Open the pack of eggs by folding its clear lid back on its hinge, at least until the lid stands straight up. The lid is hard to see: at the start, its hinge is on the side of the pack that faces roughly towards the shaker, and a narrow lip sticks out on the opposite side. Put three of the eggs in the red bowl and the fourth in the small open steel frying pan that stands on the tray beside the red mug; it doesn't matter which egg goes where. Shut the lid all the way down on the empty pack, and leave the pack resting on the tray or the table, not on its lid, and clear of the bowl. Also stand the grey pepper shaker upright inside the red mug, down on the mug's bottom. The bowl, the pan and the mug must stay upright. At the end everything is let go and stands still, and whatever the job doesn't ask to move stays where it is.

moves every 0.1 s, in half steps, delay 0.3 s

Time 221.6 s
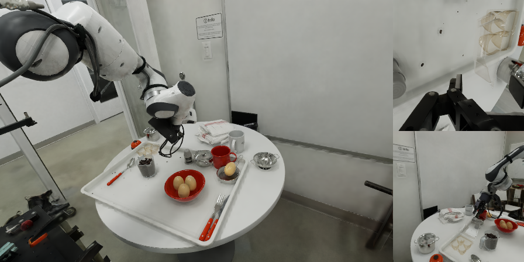C527 R446612457457577547432438540058e422492346

R482482500
R482482500
R484484498
R487488493
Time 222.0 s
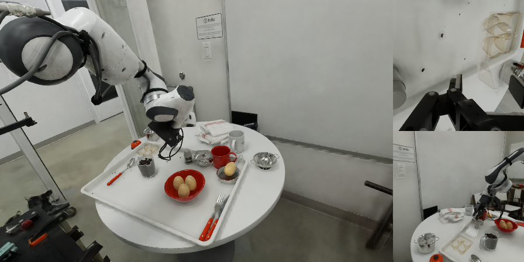C527 R445614457457577547433438540058e422494346

R491492489
R495494489
R497496492
R498496496
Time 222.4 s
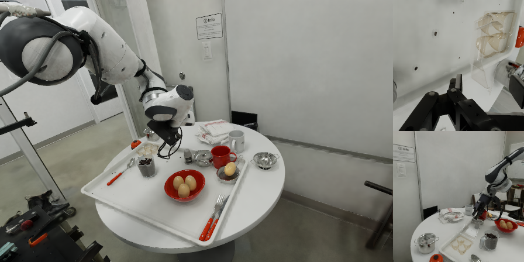C527 R443613458456576548433437538058e423493345

hold
hold
hold
R502504502
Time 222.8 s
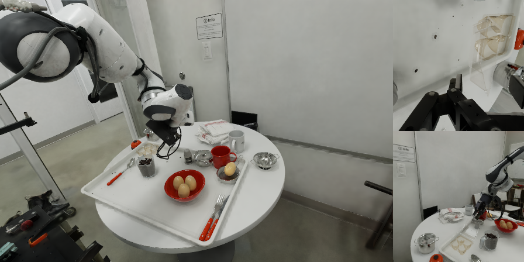C527 R443612457456576548432437538058e422492345

R502504502
R502504502
R502504502
R502504502
R502504502
R493514507500502500500
R487526513500504500500
R474540519500506500500
R465552524500508500500
R465552526502506500494
R467546525502506500494
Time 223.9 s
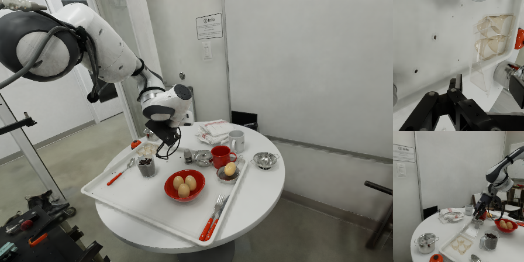C527 R442613457457576548433437539058e422492345

R480530520502504500460
R491516513502502500460
R497506510502500500460
R501502510502500502461
